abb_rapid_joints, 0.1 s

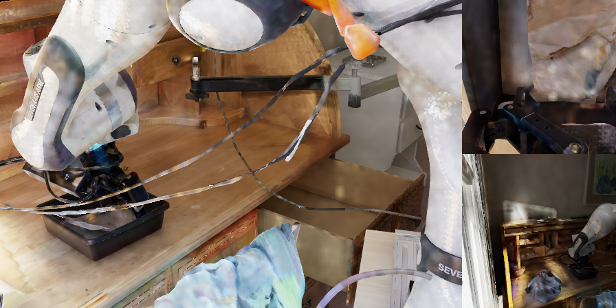R joints 44 52 -55 -115 34 137 84, 551 -153 201, -15 -29 -94, 93 -35 -4, 87. Camera 108 661 715, 26 -88 -40, -96 -28 0
MoveAbsJ [44.0,52.4,-55.0,-114.7,34.0,137.4,83.7], vmax, fine, tool0;
g_MoveTo 87.2;

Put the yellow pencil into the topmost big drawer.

MoveAbsJ [45.2,51.4,-56.4,-114.9,33.1,136.0,84.2], vmax, fine, tool0;
g_MoveTo 86.8;
